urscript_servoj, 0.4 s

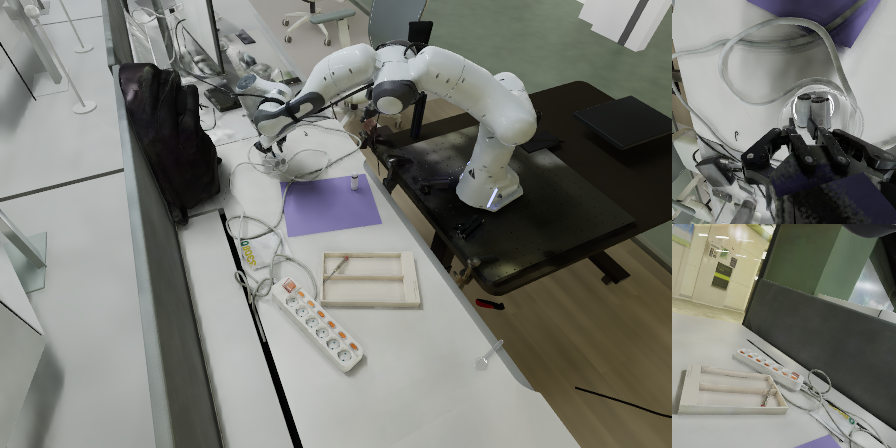R joints -28 64 -17 -61 3 119 39, 547 -509 56, -22 -13 -97, 95 18 -24, 30. Camera 826 691 1018, -26 -60 -75, -92 40 0
servoj([-0.4951, 1.1204, -0.3007, -1.0673, 0.0586, 2.0733, 0.6868])
rq_move(168)

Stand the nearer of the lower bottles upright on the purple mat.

servoj([-0.4910, 1.1027, -0.2865, -1.1123, 0.0423, 2.1471, 0.6182])
rq_move(166)
